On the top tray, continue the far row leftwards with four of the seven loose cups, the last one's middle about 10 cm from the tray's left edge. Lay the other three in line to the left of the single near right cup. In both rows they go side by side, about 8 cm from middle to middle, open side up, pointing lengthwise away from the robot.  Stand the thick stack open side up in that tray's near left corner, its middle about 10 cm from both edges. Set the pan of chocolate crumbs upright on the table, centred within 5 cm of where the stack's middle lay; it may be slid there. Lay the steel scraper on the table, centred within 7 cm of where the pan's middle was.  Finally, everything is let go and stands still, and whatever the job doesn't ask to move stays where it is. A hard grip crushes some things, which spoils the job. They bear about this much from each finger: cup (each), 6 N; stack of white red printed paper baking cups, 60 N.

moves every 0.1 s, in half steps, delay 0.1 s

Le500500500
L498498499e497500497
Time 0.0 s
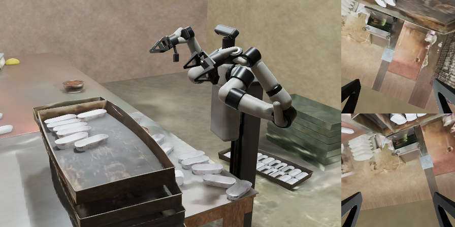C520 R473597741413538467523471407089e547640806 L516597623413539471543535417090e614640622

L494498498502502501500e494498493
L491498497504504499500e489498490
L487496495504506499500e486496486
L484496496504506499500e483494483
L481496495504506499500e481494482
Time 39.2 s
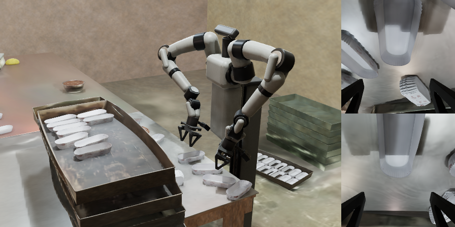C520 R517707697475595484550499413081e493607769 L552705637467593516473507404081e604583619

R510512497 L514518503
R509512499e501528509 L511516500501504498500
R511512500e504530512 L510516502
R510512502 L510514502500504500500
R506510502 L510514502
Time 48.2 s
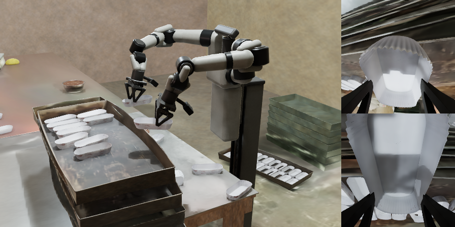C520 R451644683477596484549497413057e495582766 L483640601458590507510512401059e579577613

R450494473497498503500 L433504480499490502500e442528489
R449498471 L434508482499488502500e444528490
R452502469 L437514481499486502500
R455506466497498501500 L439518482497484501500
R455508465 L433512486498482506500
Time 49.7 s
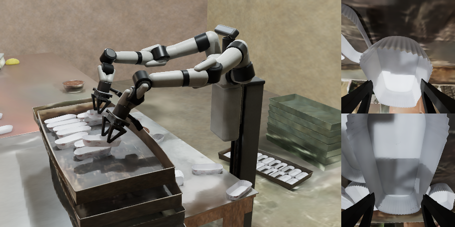C520 R413656669472594481546496411057e485601731 L437651581451584478549505413059e537594621

R507532488 L475538504502500501500
R503528491 L482546504e476530513
R503528492 L490546511e489528502
R500522494 L497536509
R503516492 L498526506
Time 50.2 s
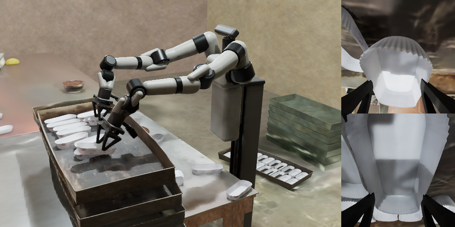C520 R414663668473594481547495412057e484605730 L433658581451584478549506413059e530600624

R504510489e502496501 L496520505
R503506491e503492499 L496512505
R502504494 L498514506
R501504492 L496514505
R503508491 L496516505
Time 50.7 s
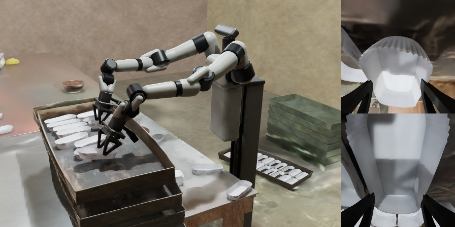C520 R414666667473594480547495412057e485606730 L433663581451584478549505413059e530602624

R500508494 L496516505
R502506494 L497508503
R502504494 L496502505
R502500494 L494498504
R503500492 L494498504
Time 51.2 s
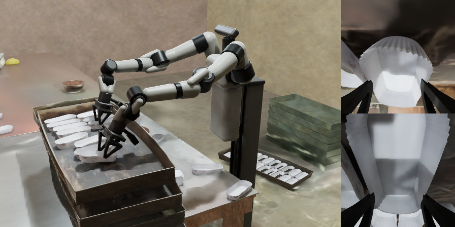C520 R414667668473594480547495412057e485606730 L433665581452585478549505413059e530603624

R503500492 L495500507
R502500494 L495500507
R501500496 L497498503
hold
hold
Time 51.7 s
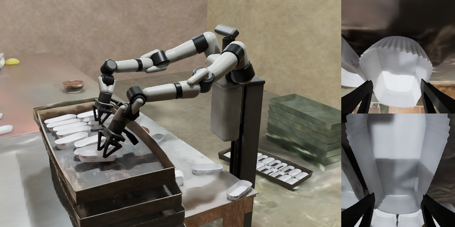C520 R414667667473594480547494412057e484606730 L433665581451584478549506413059e530603624

hold
hold
hold
R501500498499500502511 L500500500499498502509
R501500498499500502511 L500500500499498502509
R499500502500502500507 L504500495498498499506
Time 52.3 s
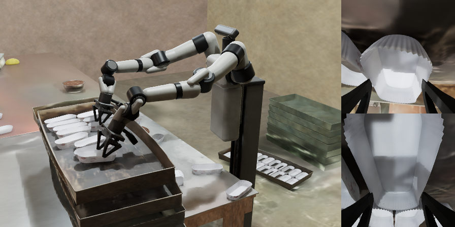C520 R415667666473594478549494413063e485607730 L432665583450584479549507413064e530603623

R494500511 L503496492
R495500507 L501500496
hold
R506480502502498501500 L511482504501502498500
R511462504 L520460509501504496500
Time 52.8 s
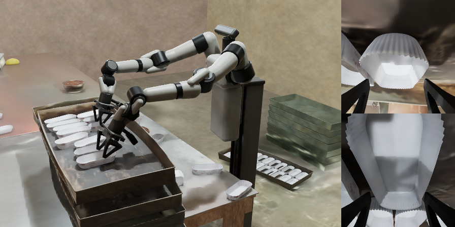C520 R415667666473594479548494412067e484606731 L433665582450584478549507413067e532603622

R517444519506492500500 L536440513503508499500
R524432528511486500500 L545432516503510499500
R529440536515484499500 L556448516502512494500
R533450538517484500500 L560460516503512492500
R534464542518484502500 L561468525505514493500
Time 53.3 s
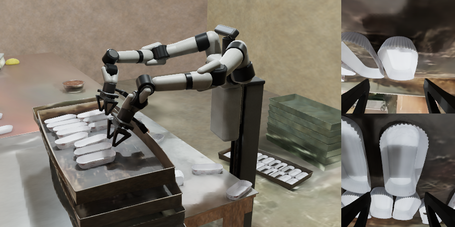C520 R421655672477596484555500417067e485598736 L443655588453587485541507409067e543595616

R533468544518484502500 L561470526504514495500
R536476547517486500500e516452527 L562474527504514495500
R536478547517488500500e519450528 L564478530506514496500
R540480542515490501500 L562482533507516494500
R538482542514492503500 L562484533507516494500
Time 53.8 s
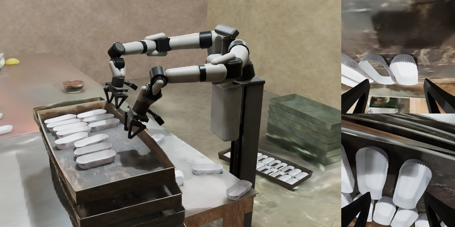C520 R431651683478598497566512426067e488588743 L459650595457590494530508405067e557587612

R536494547515496505500 L562488535506514496500
R533498548515498505500 L563490538508514496500
R536506547512502507500 L563494536508514496500
R535506543509506510500 L562496533505514498500
R537514545507510509500 L562504533505514498500
